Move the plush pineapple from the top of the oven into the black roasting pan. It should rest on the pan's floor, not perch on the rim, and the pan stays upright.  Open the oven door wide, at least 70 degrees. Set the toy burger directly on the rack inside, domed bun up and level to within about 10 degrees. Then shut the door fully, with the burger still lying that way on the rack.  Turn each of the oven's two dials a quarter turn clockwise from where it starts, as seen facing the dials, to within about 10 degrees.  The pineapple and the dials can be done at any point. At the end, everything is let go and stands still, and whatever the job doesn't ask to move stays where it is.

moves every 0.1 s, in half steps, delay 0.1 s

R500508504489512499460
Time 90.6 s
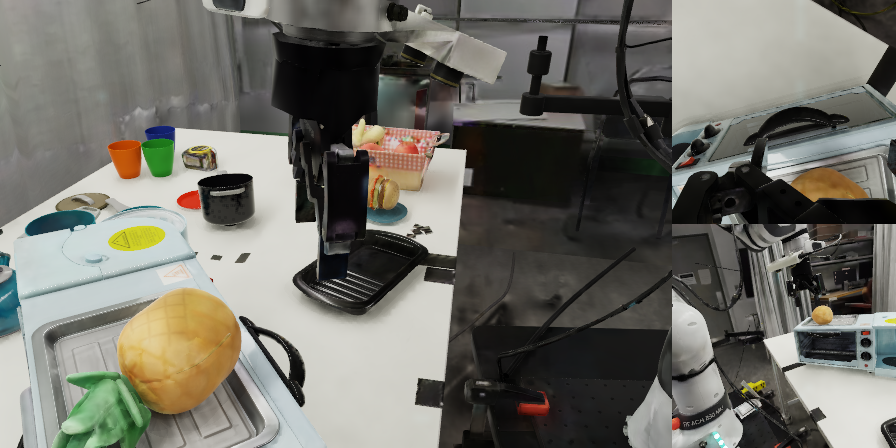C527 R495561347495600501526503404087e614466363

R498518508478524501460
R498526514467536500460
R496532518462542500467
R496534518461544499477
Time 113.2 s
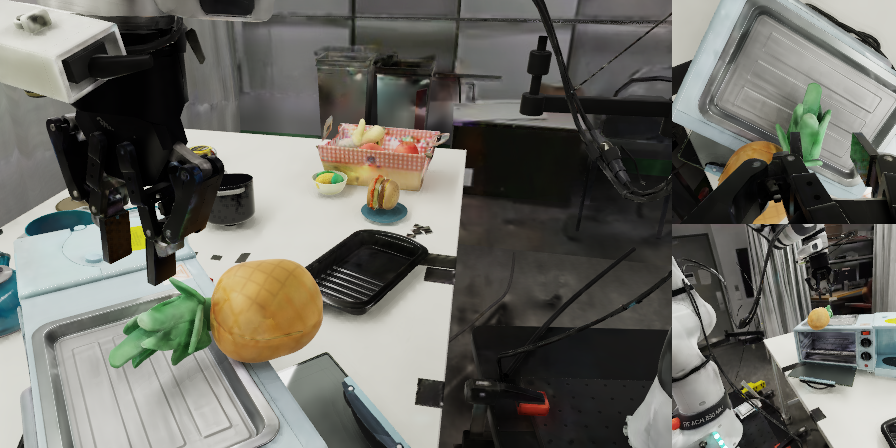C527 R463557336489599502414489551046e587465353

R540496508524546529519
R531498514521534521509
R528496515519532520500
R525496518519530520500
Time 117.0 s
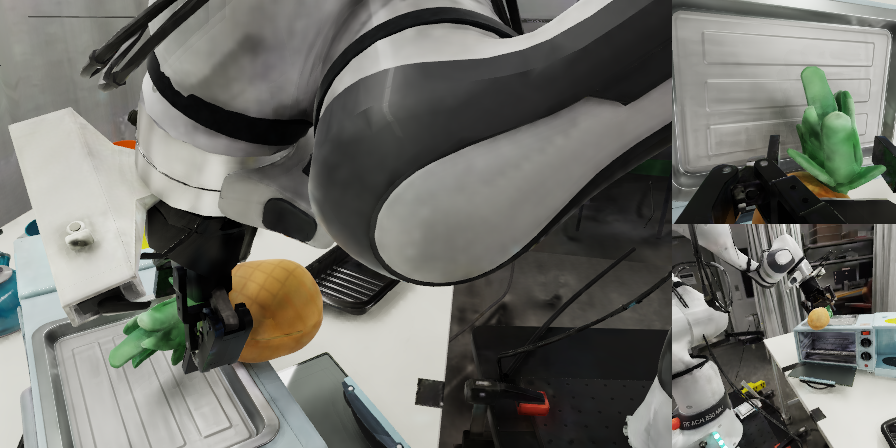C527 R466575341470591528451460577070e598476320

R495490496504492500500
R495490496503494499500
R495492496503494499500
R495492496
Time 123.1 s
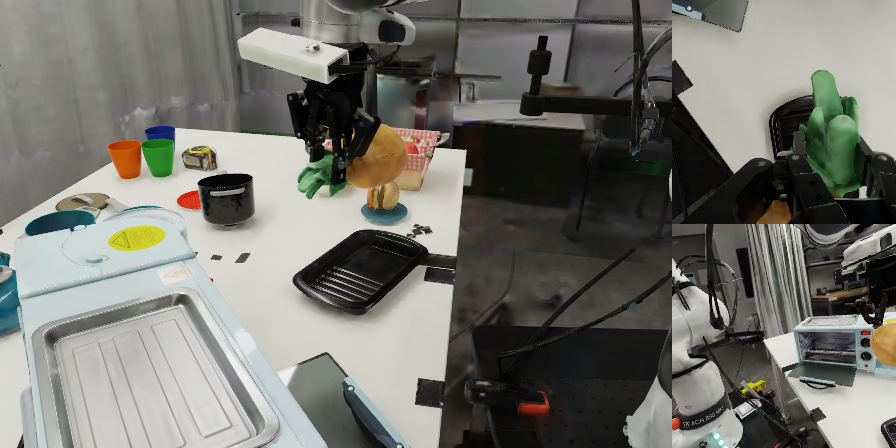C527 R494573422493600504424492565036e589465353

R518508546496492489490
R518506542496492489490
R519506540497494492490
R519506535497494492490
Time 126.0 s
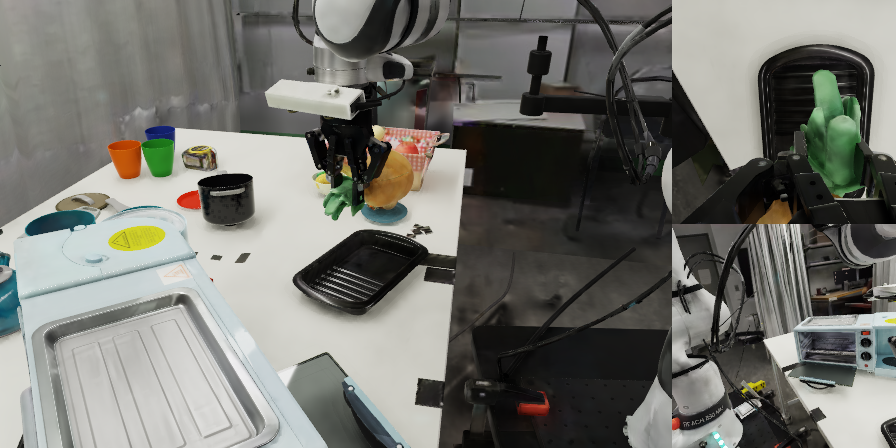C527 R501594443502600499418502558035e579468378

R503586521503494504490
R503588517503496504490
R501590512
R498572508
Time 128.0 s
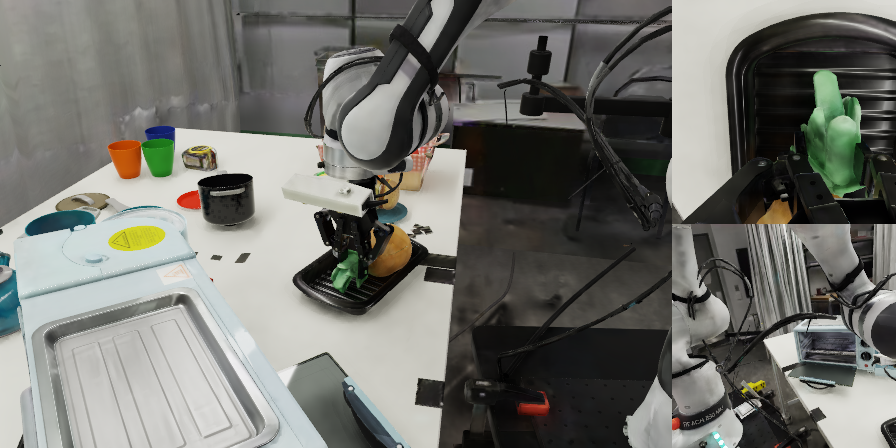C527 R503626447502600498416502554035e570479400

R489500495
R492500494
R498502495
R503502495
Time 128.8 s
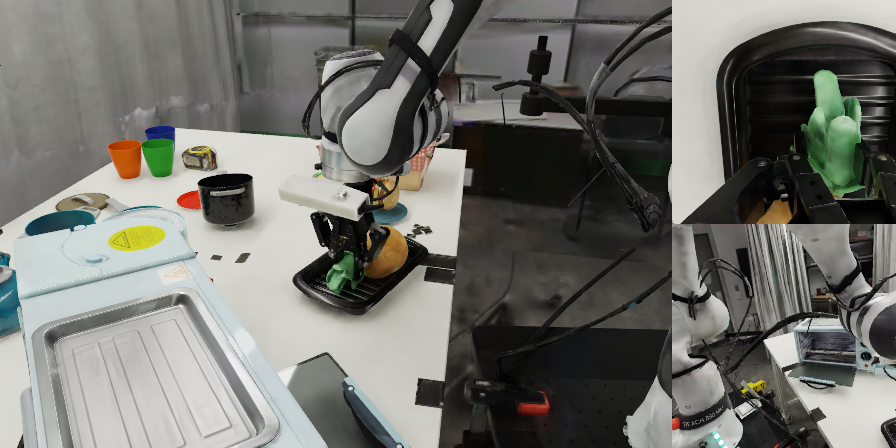C527 R501626447500600500416500555035e570479400

R503496499
R503496499
R503496499
R503496499
R503496499
R503496499
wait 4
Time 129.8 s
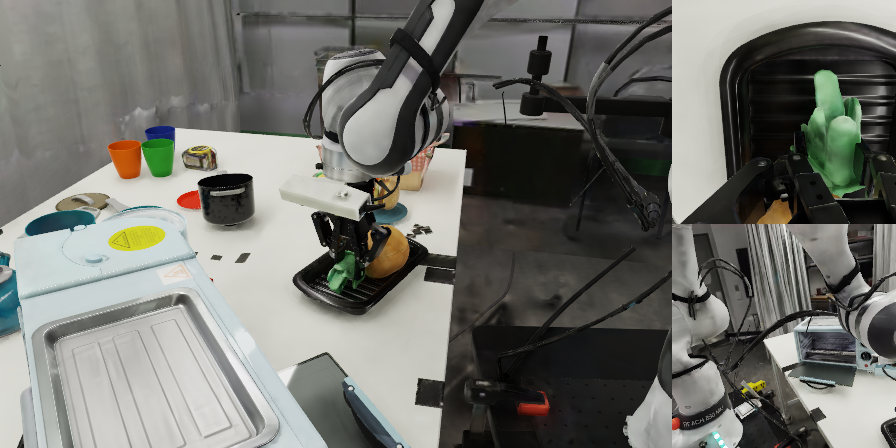C527 R502626447500600500416500555035e570478400

hold
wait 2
R500500500498500499520
R500500500498500499520
R500500500498500499520
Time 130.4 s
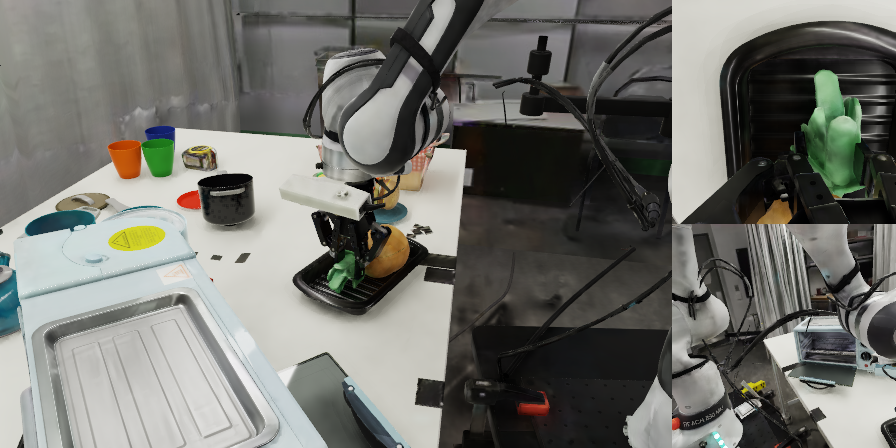C527 R502626447500600500416500555042e570478400

R500500500498500499513
hold
hold
hold
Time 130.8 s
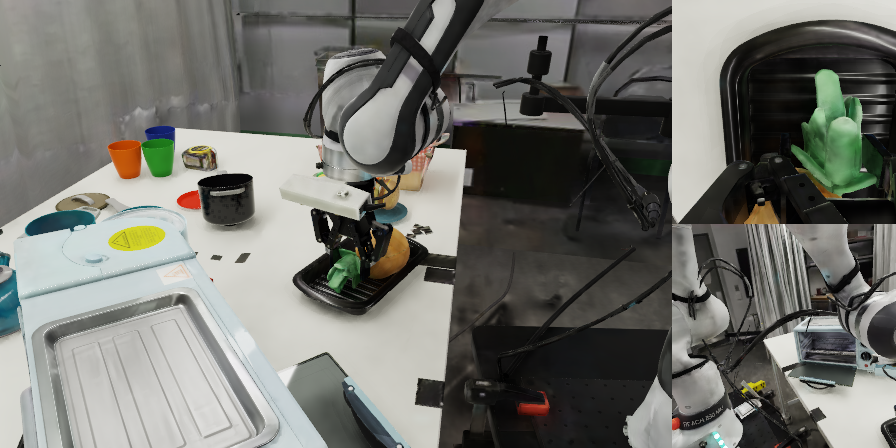C527 R502626447500600500417500555055e570478400

hold
hold
R496500500
R496500503
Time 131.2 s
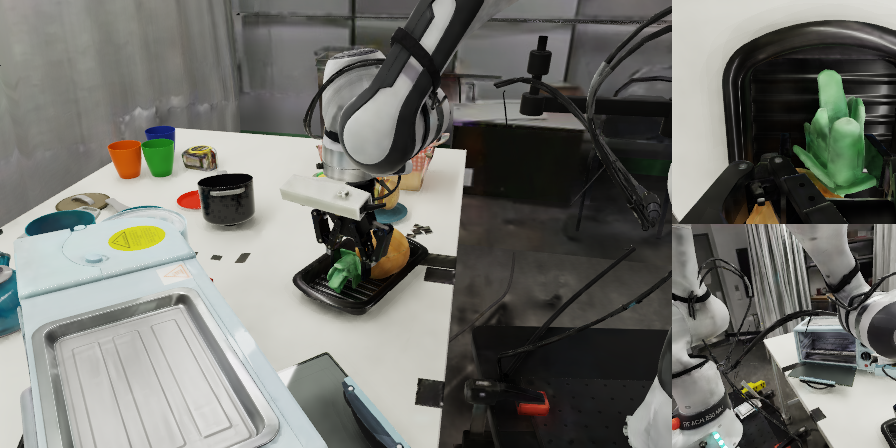C527 R502626446500600500416500555055e570478399

R496500503
R496464503
R497428501
R502394505500500500532
R507372510502498501532
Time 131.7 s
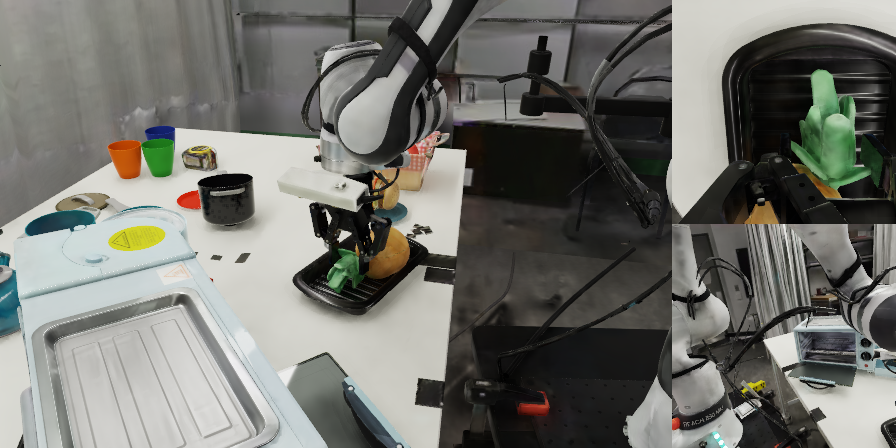C527 R501620447500600498417501556058e572476396

R513366515502498501530
R517368517503498499520
R516408512503498499510
R511448505
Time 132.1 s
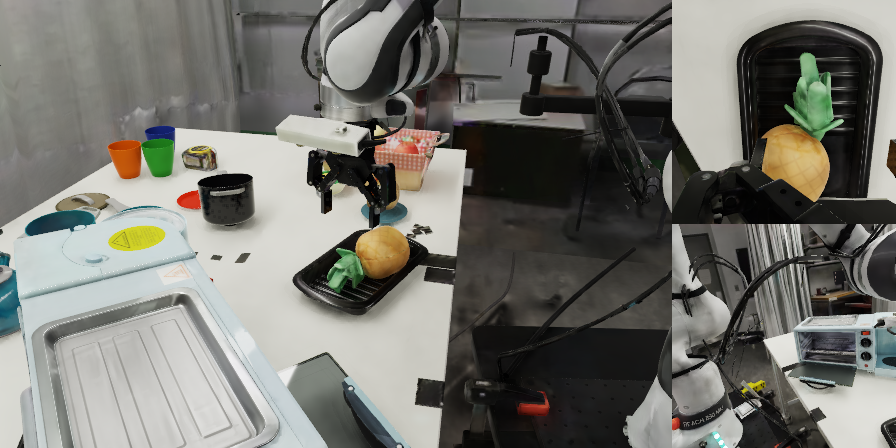C527 R502600449501600499417501556088e577470387

R506484501
R505502498
R504508500
R504508500
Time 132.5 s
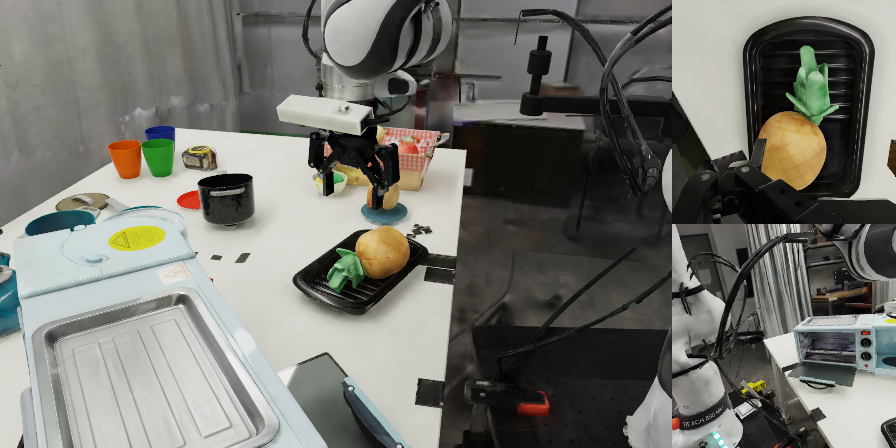C527 R503597449501600500417501556088e578469383

R503508499
R502506501
R499504502
R497504501
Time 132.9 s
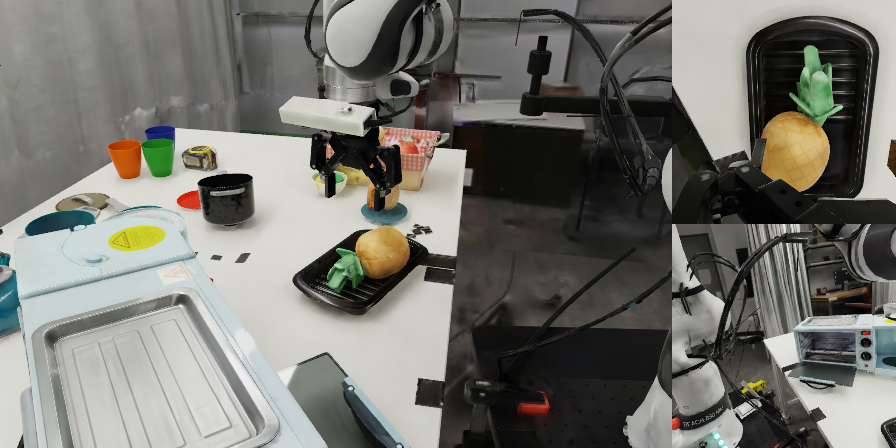C527 R503598449501600499417501555088e579469383

R496502503
R496502503
R496502503
hold
hold
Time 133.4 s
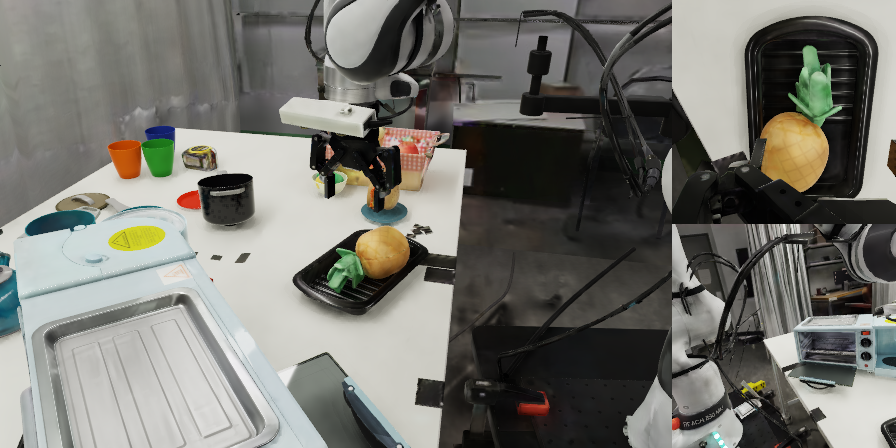C527 R503598449501600500417501555088e578469383

hold
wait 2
Re501500498
R501500503499498502500e500500500
R500500509499494502500e500502504
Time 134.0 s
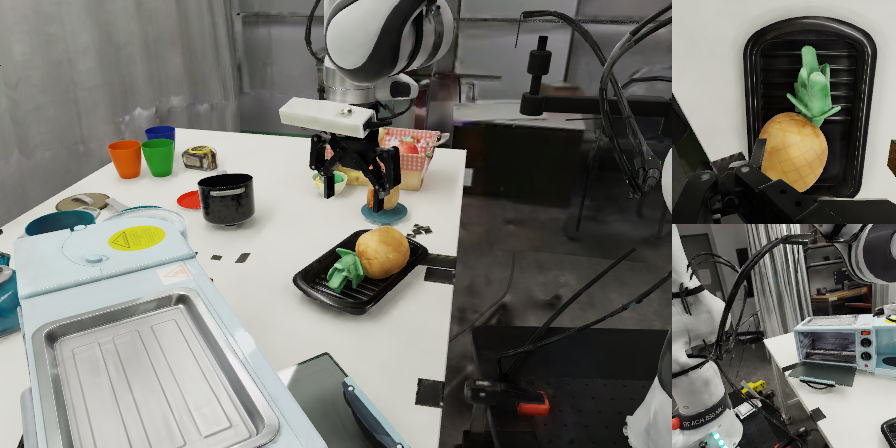C527 R503598450500600500417500555088e578469383

R499500513498490504500e498502508
R498500519496486505500e497504512
R497502525496484505500e496506518
R495502533495480506500e493508523
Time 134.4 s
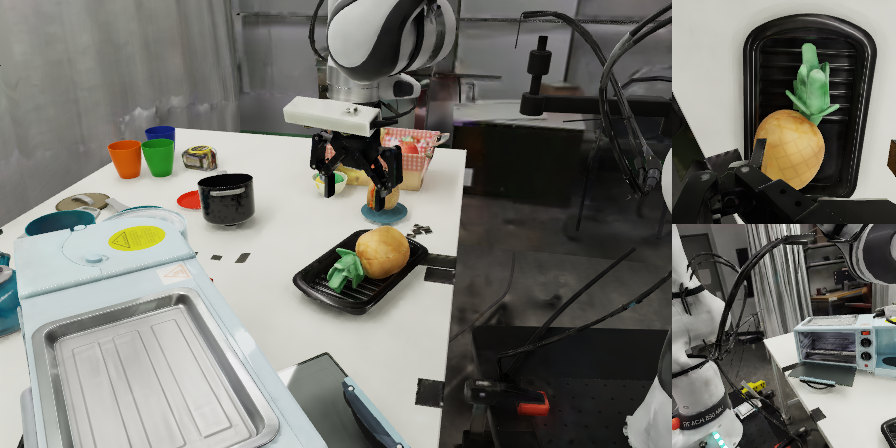C527 R504599451498600499413499550088e578469384

R488502539495476506500e491512529
R486502544494472508500e487514533
R484504548493470510500e485516537
R484506552495468511500e484518539
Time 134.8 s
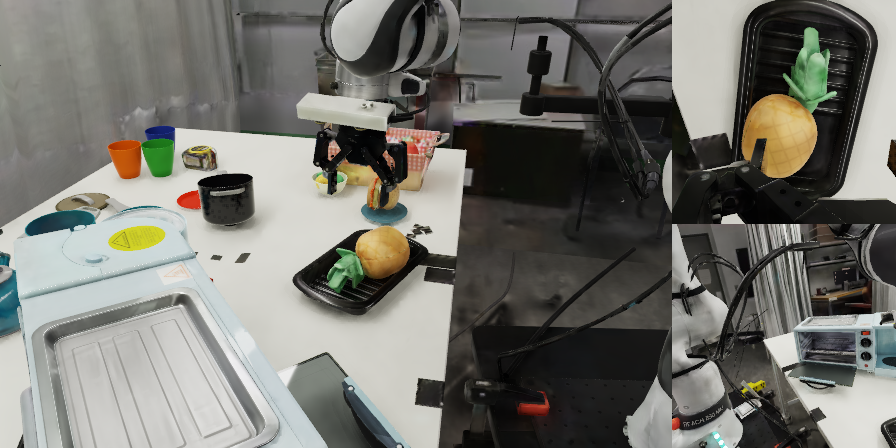C527 R504599457495600496408496539088e578470387

R487508556495466511500e481520540
R489510561498462510500e481522542
R492512565498460510500e478524543
R492512569499458511500e477526544
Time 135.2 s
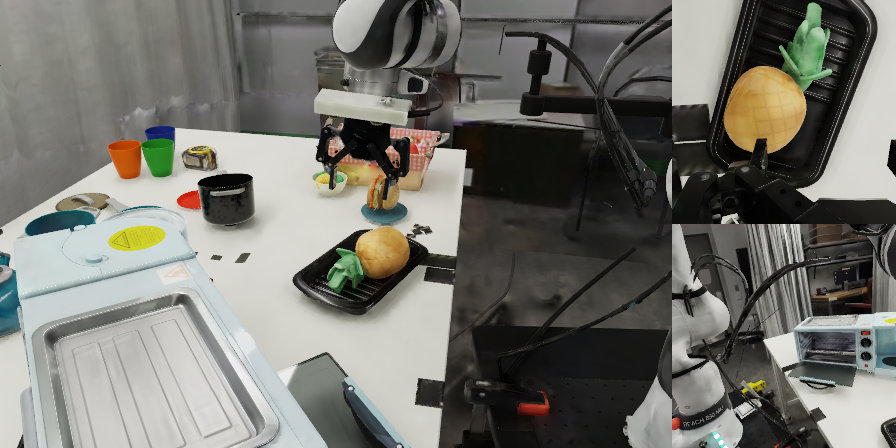C527 R505600464490599494403492524088e577472391

R496514571499456511500e475526544
R498514574501456512500e475528544
R502516576504454511500e473530543
R506516578504454511500e473530543
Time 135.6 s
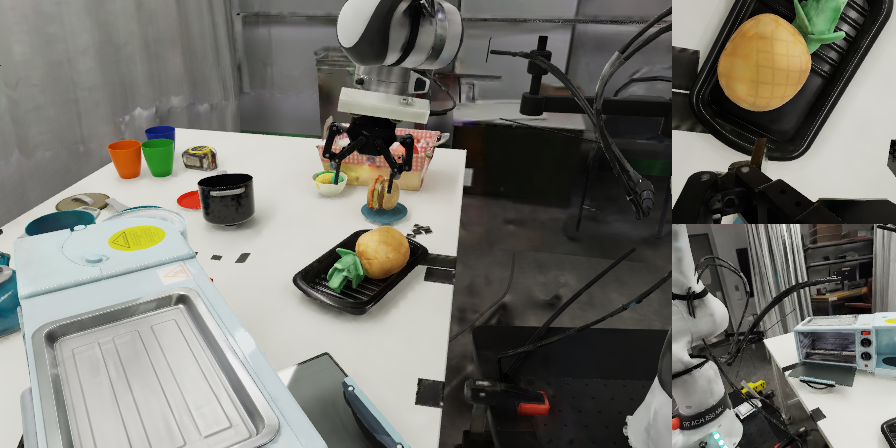C527 R507602475485599493401484500088e575475396

R507516580507452510500e472532540
R508514581509450509500e471532539
R510514582509450509500e469534538
R511514580512450508500e468534536
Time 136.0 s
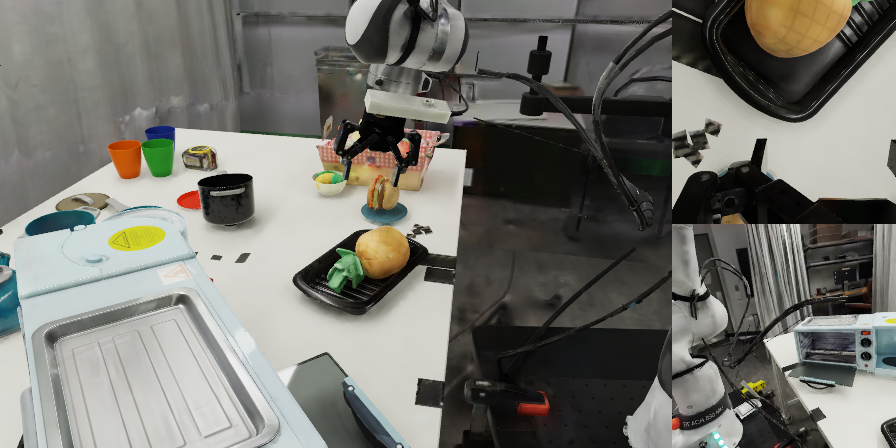C527 R511604487480598495405479476088e572478401

R514512579513450506500e469534534
R516512578514450504500e470534532
R515508577514450502500e468534531
R515506576514450502500e469534529
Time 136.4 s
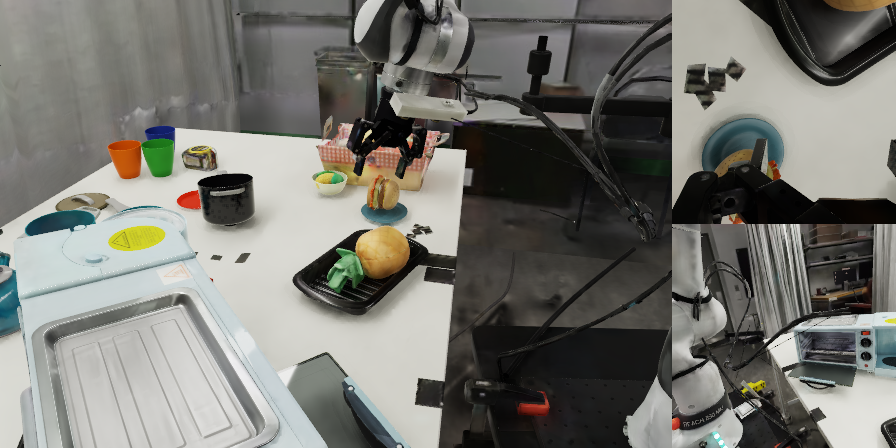C527 R515605497478597498413479455088e570481405

R514504573515452500500e468534527
R515504571515452500500e468534525
R514502569516454499500e469534523
R512500565516456499500e470532521
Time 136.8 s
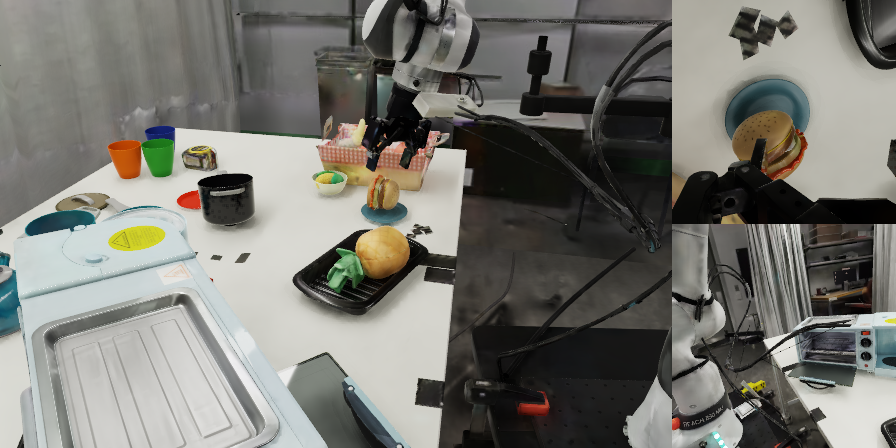C527 R520605509476597503428484432088e567485408

R511498562517458497500e471532520
R509498557515460496500e472530518
R507496552513462495500e474528517
R503496546513466495500e475526515
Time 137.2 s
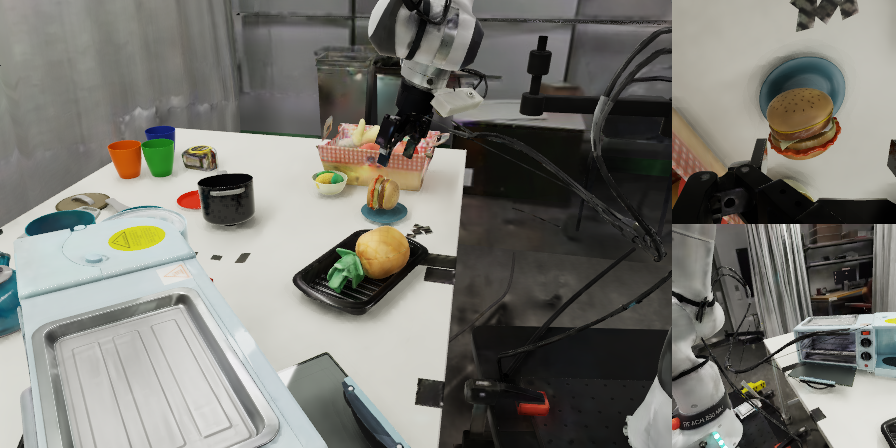C527 R524605517476597507441491420088e565488410

R500496542511468496500e478524514
R499496535509472495500e479522512
R497496530506478496500e480522510
R493498523504482495500e483518508
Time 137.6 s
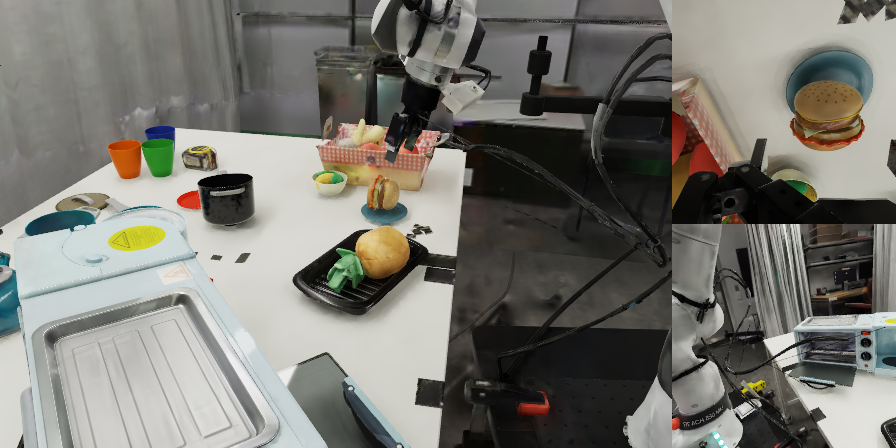C527 R526604523476597510452498412088e563490411

R491498515504486497500e486516507
R487500509501490498500e487514505
R487500505498494499500
R488502503
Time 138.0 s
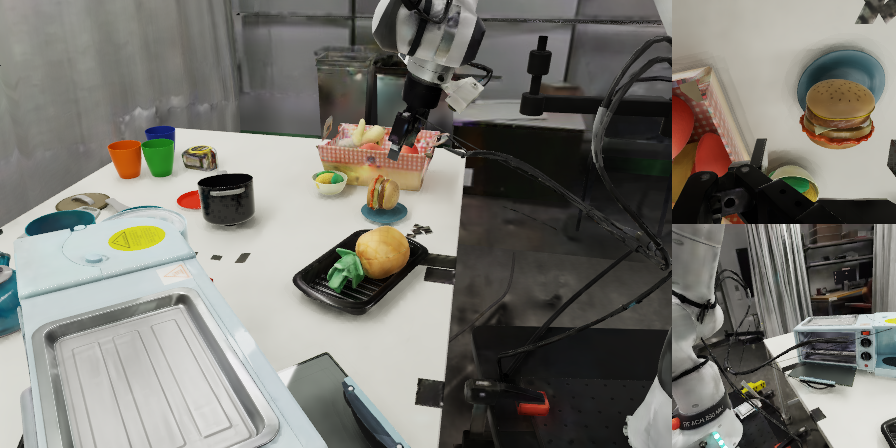C527 R527603525476596512457500410088e562491411

R488502503
R488502503
R489502504
R492502503
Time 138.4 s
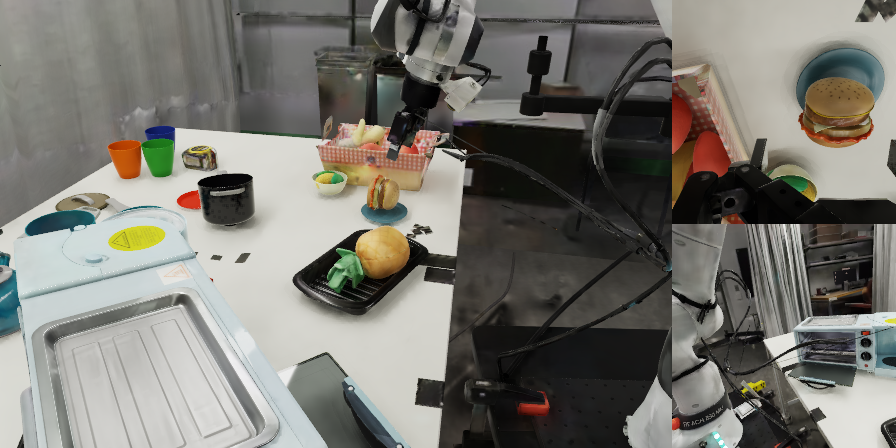C527 R526603525476597511458500409088e561491412

hold
hold
hold
hold
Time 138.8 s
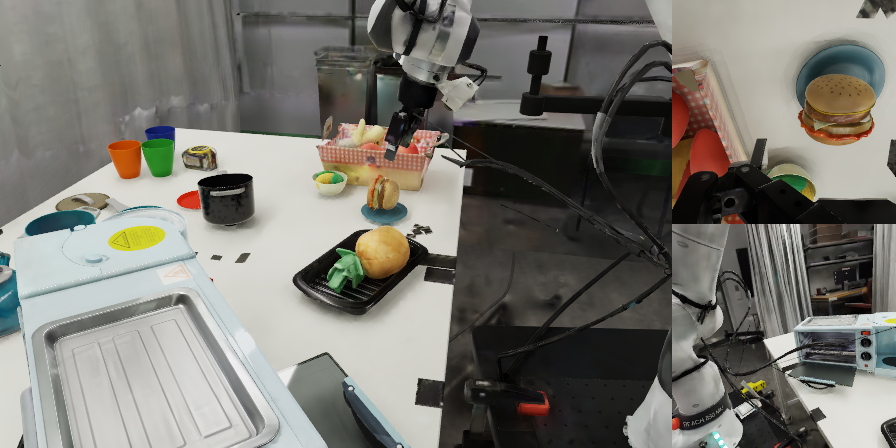C527 R525604525477597510459500409088e560492412

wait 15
R495520478
R488542459
R487548452500498500500
R483560466
R483562483
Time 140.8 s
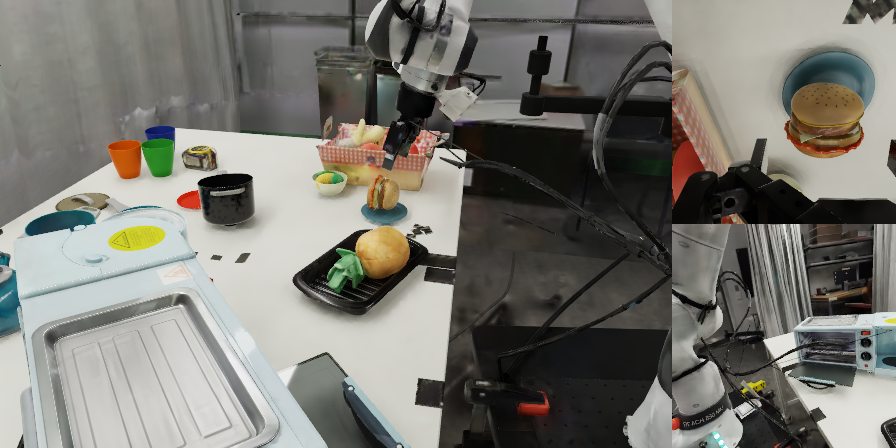C527 R523610520476597508458497409088e559493412

R492546498507498499500
R496552509507498499500
R497552512505496498500
R494554513505496498500
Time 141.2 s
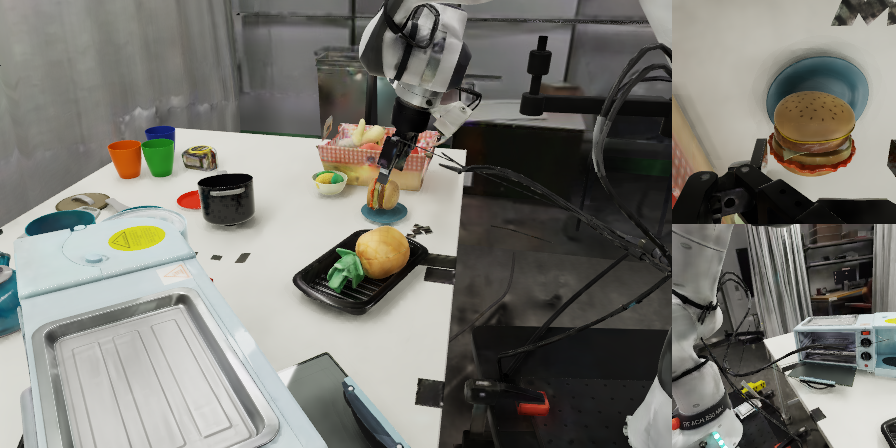C527 R521615519476597508458497409088e558494412

R495542515505496498500
R495538520507496499500
R494534522506496501500
R493532523506496501500
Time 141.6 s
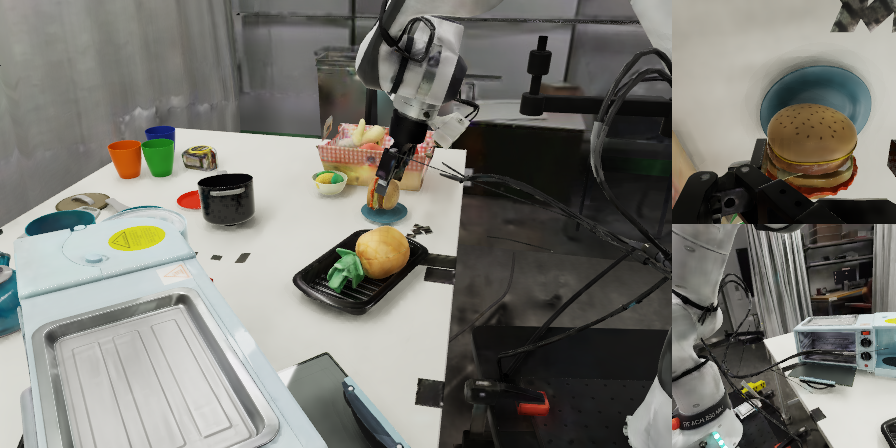C527 R521620518477597508458498409088e557496413

R493532525504496500500
R494532526504496500500
R493532525506496501500
R493530525506498501500
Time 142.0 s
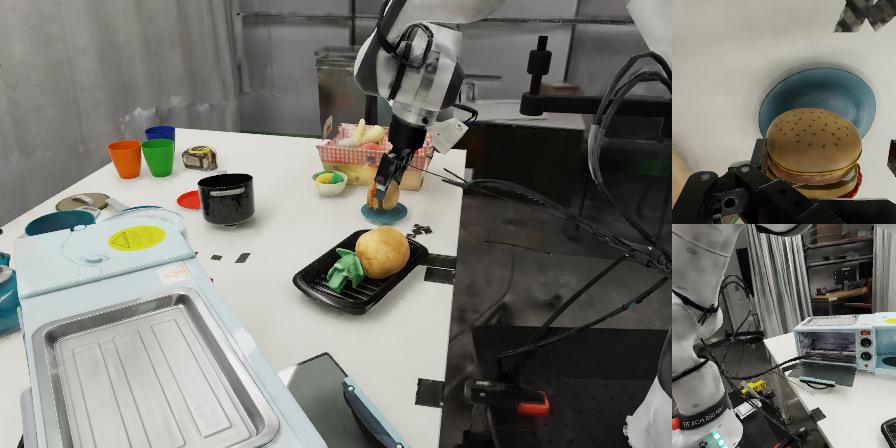C527 R520623518476597508458497409088e556498414

R495524524507498499500
R496520522505496498500
R497516521504496500500
R497514521504496500500
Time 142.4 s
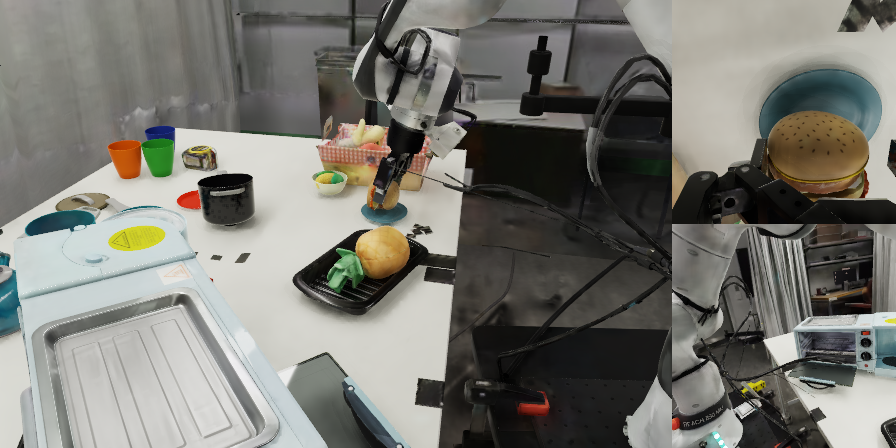C527 R520624518476597508458498409088e555499415

R498512519504496500500
R498512519
R499512517
R499510513
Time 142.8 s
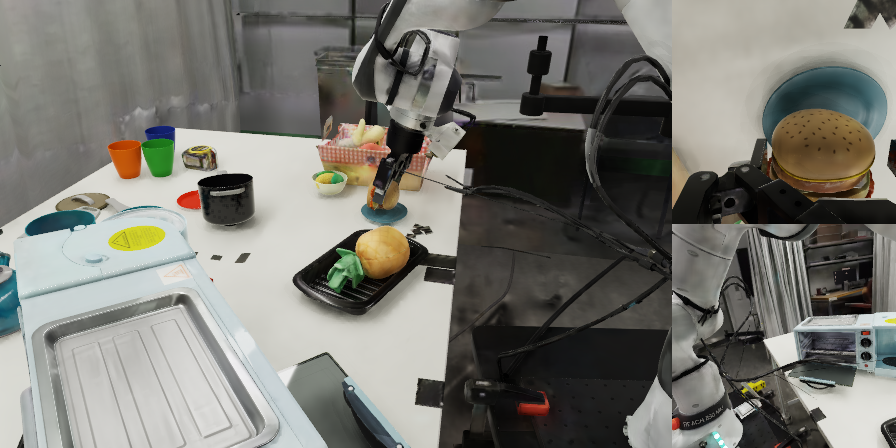C527 R520625520476597509459499409088e555500416

R498506508
R498502504
hold
R499496497
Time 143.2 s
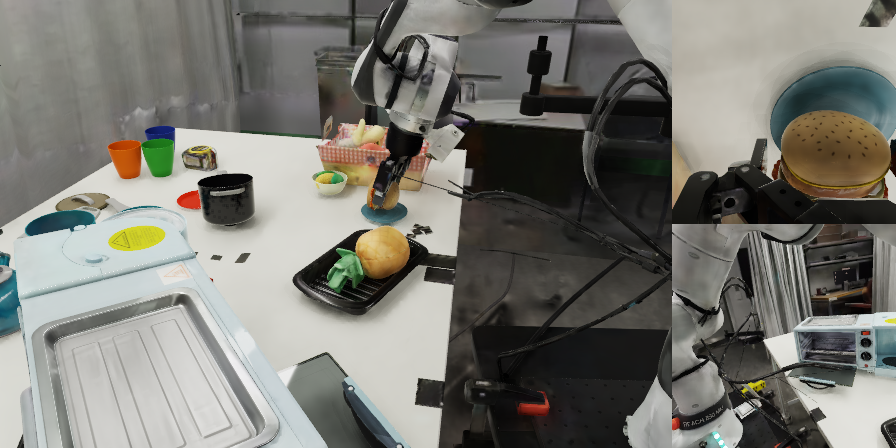C527 R520627521477597510460500408088e555502417

R501496498
R502496496
R502496496
R502496496
R502496496
R502496496
R502498496
R502498496
R502496496
R502498496
R502498496
R502498496
R502498496
R502498496
R502500496
R502500496
R502500496
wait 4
R500500500500500500460
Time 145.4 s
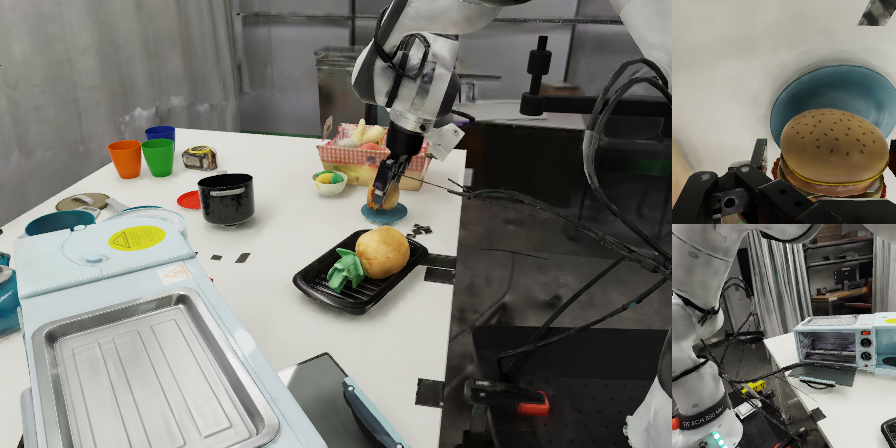C527 R520626521476597510460500409088e555501417

R500502500500500500460
R500502500500500500460
R500502500500500500460
R501504498500500500460
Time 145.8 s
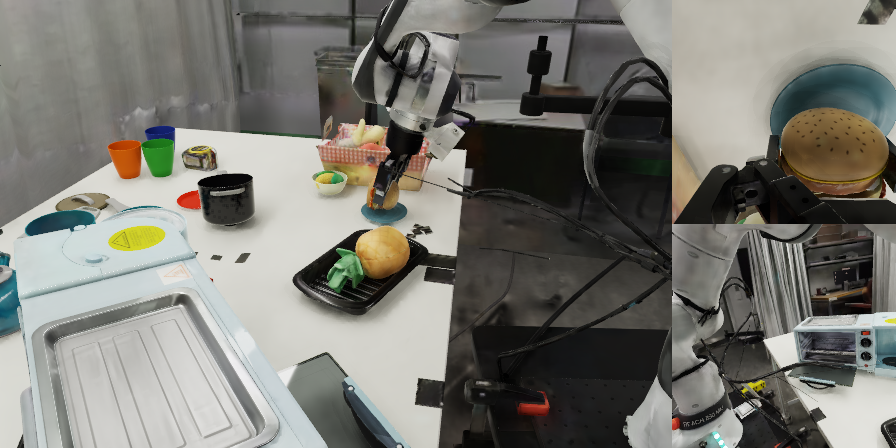C527 R520626521476597510460500409070e555501417

R500502500500500500460
R500502500500500500460
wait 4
R499456493498502499490
R498410486495504497490
R495368473490508498490
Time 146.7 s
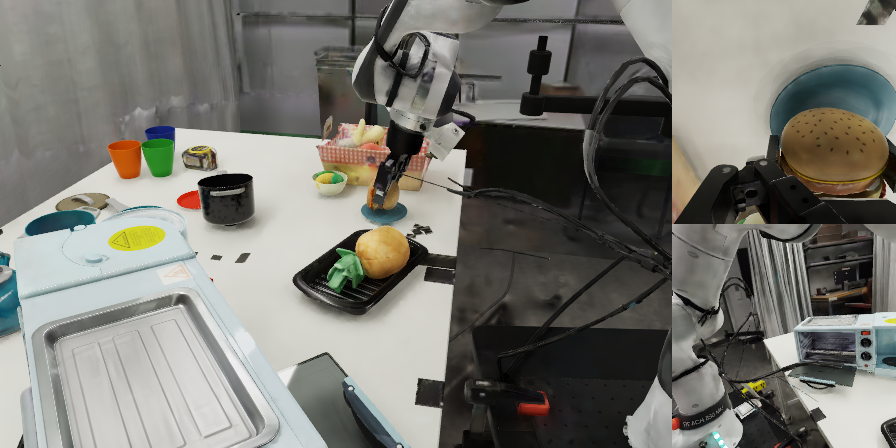C527 R519625521476597510460500408070e556500416

R494338460486512496490
R491350425478520494490
R489374391471526491490
R489418378469528490490
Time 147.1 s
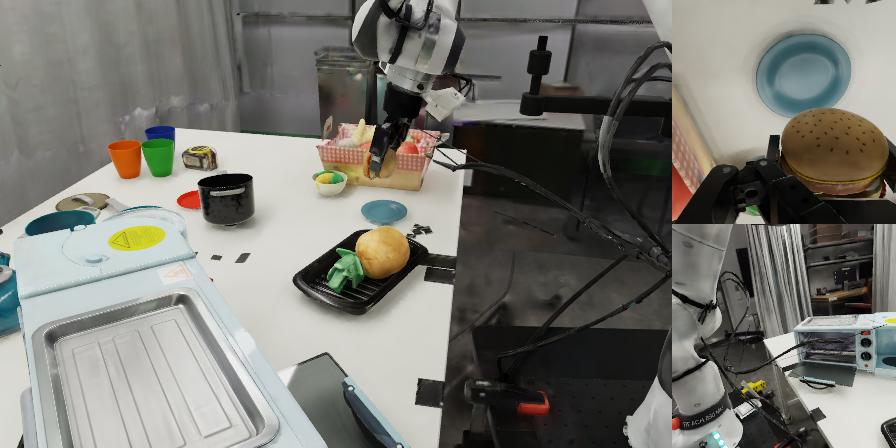C527 R517605516476597505456494410070e558491409

R489452378470528488490
R493474387473528487490
R502486419481522489490
R502484424481522489490
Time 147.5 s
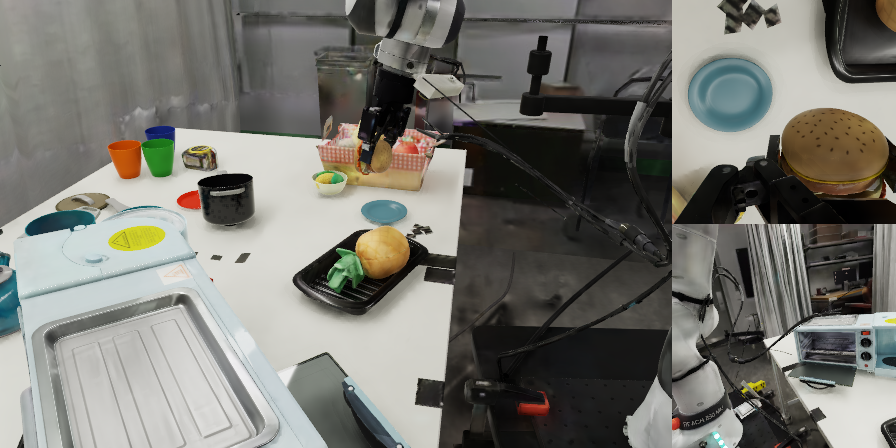C527 R512598497478597492446481418070e561483400

R502480421479524488490
R499474411477526487490
R499474431483522490490
R498472428481522489490
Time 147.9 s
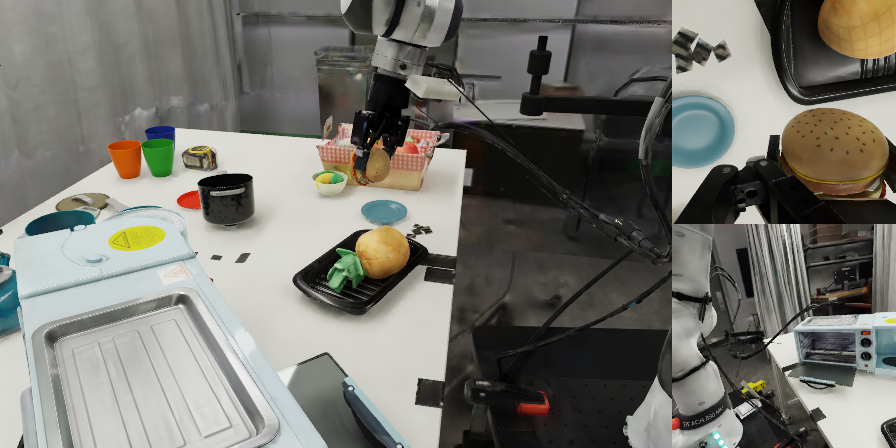C527 R511597487480597484439475424070e562481397

R499474422479522488490
R499474413477526487490
R502476435484520488490
R502476430482522487490
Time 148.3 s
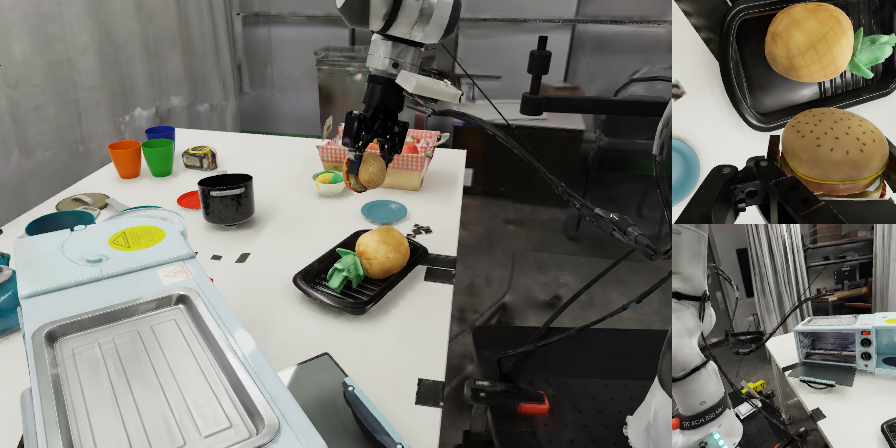C527 R508596475480595475433468433070e564478393

R502478424477524487490
R501478417475528486490
R498480411474530485490
R495482407471532486490
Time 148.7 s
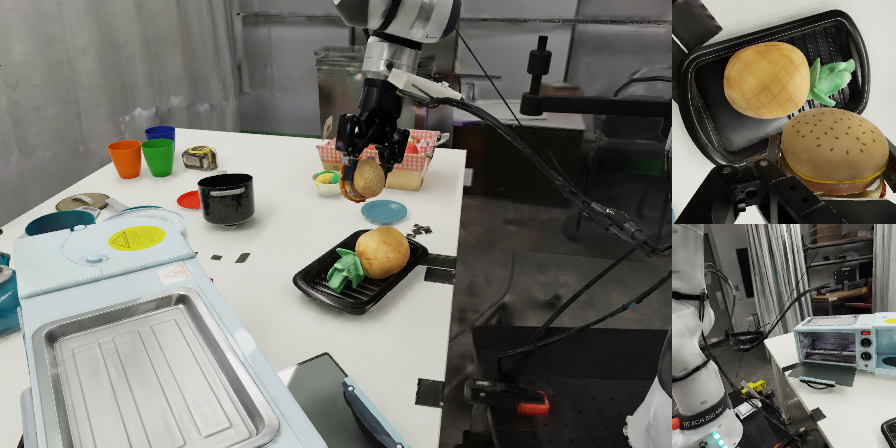C527 R507595463481592466426464443070e566476391

R493482415473530487490
R492484413472532489490
R492486413470532488490
R493486421474530490490
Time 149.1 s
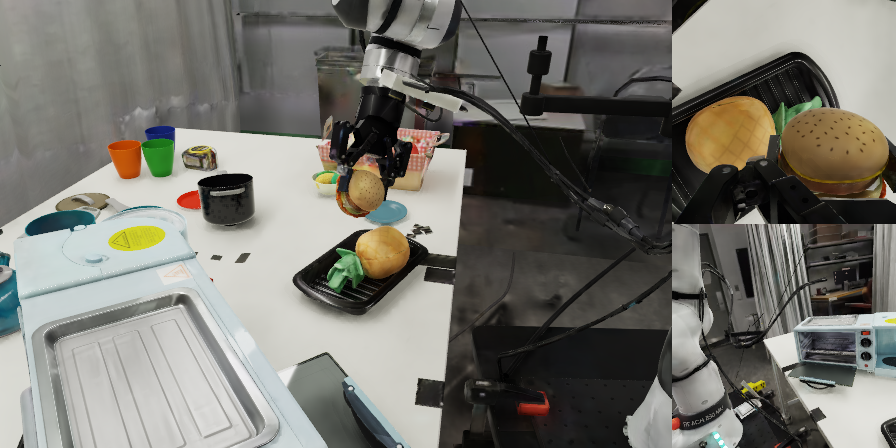C527 R506595450480587456419460457070e567474388

R492486419472532489490
R490486413470532488490
R491486421472530489490
R492486419472530489490
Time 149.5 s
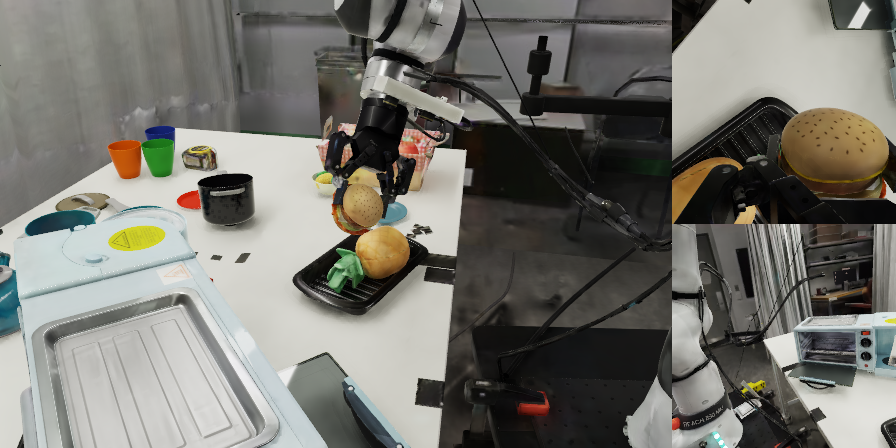C527 R504595435476580445413457475070e569473386

R491486416470532488490
R491486425473530487490
R491486421471530486490
R489484415469532486490
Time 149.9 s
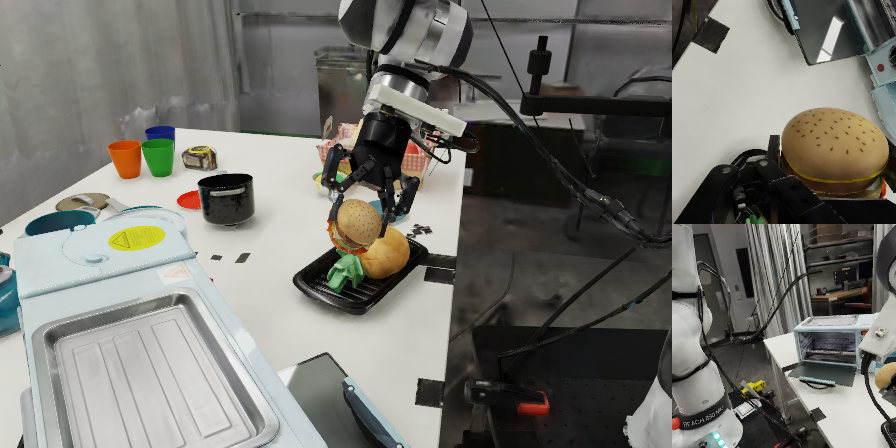C527 R503596423472572437410457491070e571472385

R489484424471530486490
R489484420471530486490
R489484415468530487490
R489484424471528486490
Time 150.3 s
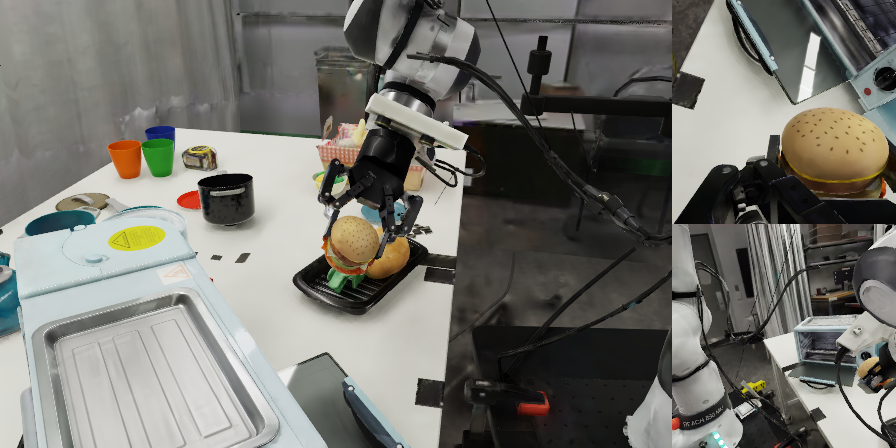C527 R502596412467565432409460506070e572471383

R491484421469530486490
R490484418469530486490
R488484426471528486490
R488484422468528487490
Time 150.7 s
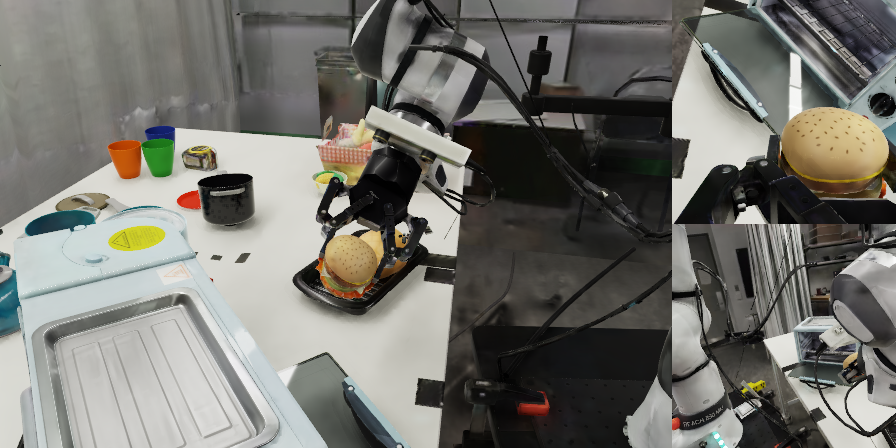C527 R500597399460556427409465523070e574470382

R486484421468530487490
R487486428471528486490
R487486423469528486490
R484486422467528485490
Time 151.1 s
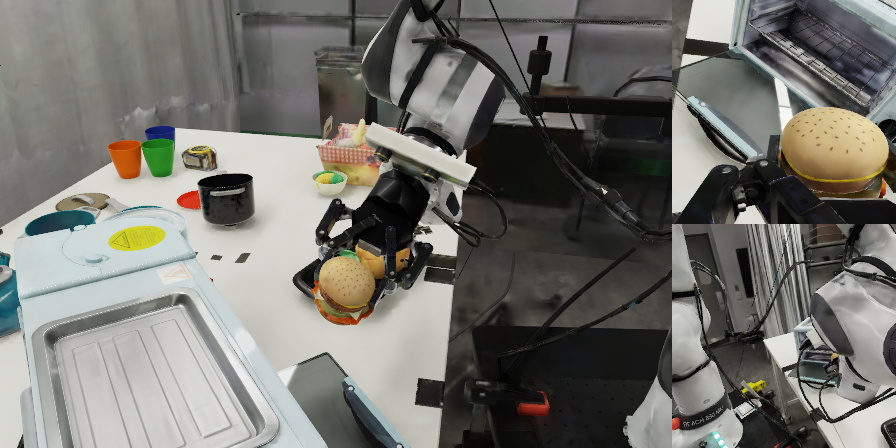C527 R499597385452545425412473540070e575469380

R484486431471526486490
R478490428469526486490
R472492427469526486490
R470492431469526486490
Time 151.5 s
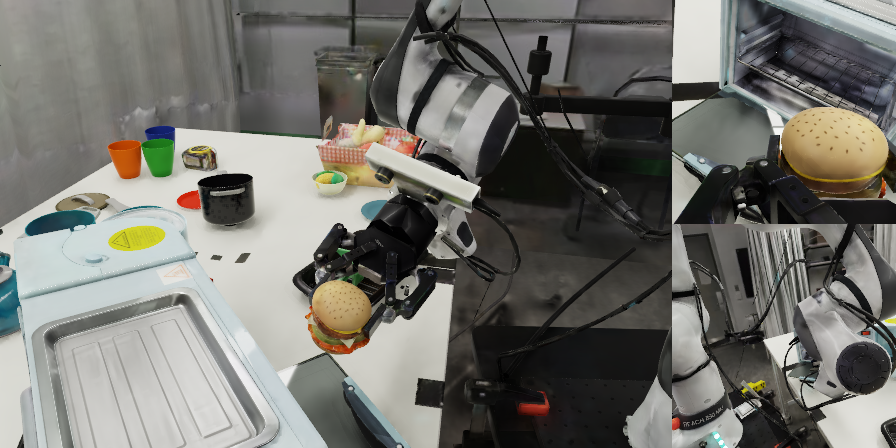C527 R497597374445537425417481552070e575469378

R466496440473522487490
R464498454476518489490
R462498467478514490490
R463500476481510489490
